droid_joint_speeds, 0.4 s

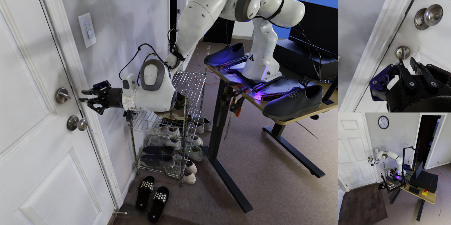R joints 14 64 0 -67 -121 125 111, 900 66 162, 85 -52 -5, 43 76 -49, 27. Camera 827 752 570, -29 -73 -62, -93 37 0

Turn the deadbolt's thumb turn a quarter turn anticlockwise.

[-0.08, 0.22, 0.01, 0.39, 0.01, 0.16, -0.14, 0.70]
